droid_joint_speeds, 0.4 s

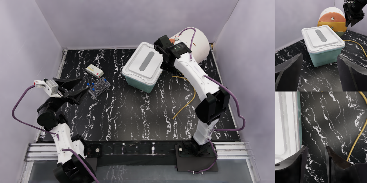R joints 29 104 108 -72 28 51, 372 -164 236, 53 -26 -81, -46 -89 -1, 31. L joints 34 41 23 71 73 -52, 213 245 344, 67 -70 25, -73 -69 0, 58. Camera -179 -1 949, 50 1 -86, 0 -100 -1

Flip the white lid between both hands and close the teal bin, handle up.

[0.00, -0.08, -0.09, 0.01, -0.01, 0.00, 0.66, 0.00, 0.00, 0.00, 0.00, 0.00, 0.00, 0.35]
